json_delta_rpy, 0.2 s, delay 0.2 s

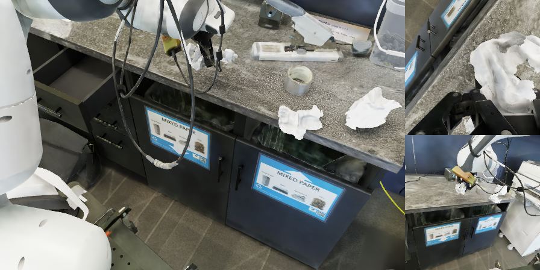R 652 264 119, 31 10 -95, 55 79 26, 43. Camera 50 -275 726, 47 44 -76, 68 -73 0

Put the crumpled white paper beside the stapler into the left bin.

{"arm": {"position": {"x": -18.5, "y": 2.3, "z": -3.3}, "rotation": {"roll": -0.9, "pitch": -3.6, "yaw": 7.1}, "grip": 0.05}}
